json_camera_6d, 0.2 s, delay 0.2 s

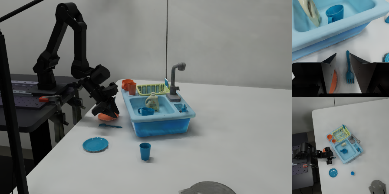R -133 75 1261, 63 76 19, -21 40 -89, 34. Camera 590, 0 -93 -37
{"arm": {"position": [-0.133, 0.075, 1.261], "rotation": [0.751, -0.516, -0.411, -0.210, 0.403, -0.891], "gripper": 0.034}}

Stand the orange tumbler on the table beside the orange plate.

{"arm": {"position": [-0.146, -0.016, 1.274], "rotation": [0.785, -0.369, -0.497, -0.334, 0.424, -0.842], "gripper": 0.051}}
